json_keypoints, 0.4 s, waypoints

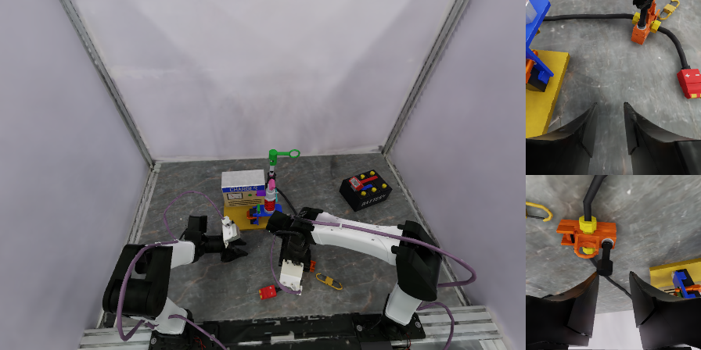R 224 -46 98, 2 3 -100, 26 97 4, 40. L 259 126 59, 13 -94 -32, -99 -14 2, 36. Camera -123 67 893, 65 -2 -76, -5 -100 -2
{"right": {"points": [220.7, -50.1, 217.9, 215.9, -75.5, 96.9, 231.4, -17.1, 99.1]}, "left": {"points": [243.5, 239.1, 97.4, 231.3, 122.4, 59.6, 286.7, 130.4, 58.6]}}

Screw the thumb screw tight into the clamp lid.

{"right": {"points": [220.1, -50.1, 215.8, 212.7, -80.1, 96.0, 228.1, -21.6, 95.7]}, "left": {"points": [243.4, 239.0, 97.4, 231.3, 122.3, 59.8, 286.5, 130.2, 58.9]}}
